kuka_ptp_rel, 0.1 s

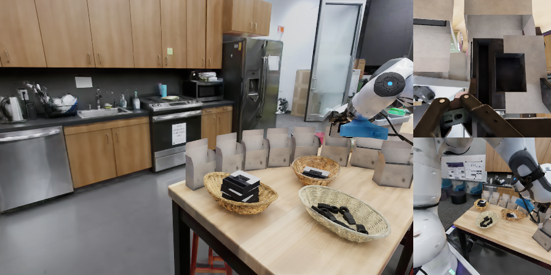R joints -14 14 -26 -108 -127 180 136, 599 -404 198, 61 -58 -53, 69 72 0, 72. Camera 77 516 423, 84 -45 -31, -47 -88 1

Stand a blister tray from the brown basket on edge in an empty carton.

PTP_REL {A1 -0.91, A2 1.87, A3 0.69, A4 1.94, A5 0.15, A6 0.08, A7 0.36}
GRIP(61.9)
